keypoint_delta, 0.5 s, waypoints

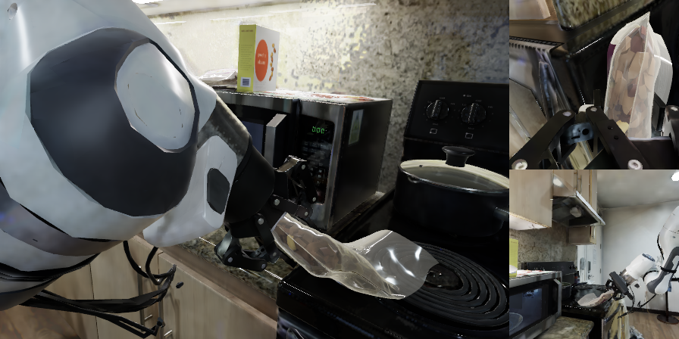R 65 197 346, 59 71 39, 60 -71 38, 45. Camera 336, 1 29 96, 100 -5 0

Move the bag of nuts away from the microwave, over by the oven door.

R518529508526468520477524490
